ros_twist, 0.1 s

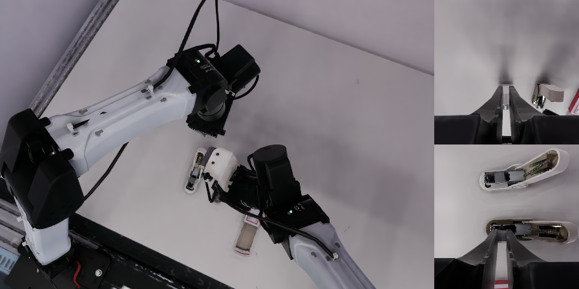R 265 47 62, 2 77 -64, 100 -4 -1, 9. L 367 125 96, 22 2 -98, 6 -100 -1, 3. Camera 143 11 759, 29 12 -95, 40 -92 1

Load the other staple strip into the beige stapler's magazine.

right_twist: {linear: {x: -0.001, y: 0.003, z: -0.021}, angular: {x: 0.00, y: 0.00, z: 0.00}}
right_gripper: {position: 0.000}
left_twist: {linear: {x: 0.000, y: 0.000, z: 0.000}, angular: {x: 0.00, y: 0.00, z: 0.00}}
left_gripper: {position: 0.002}
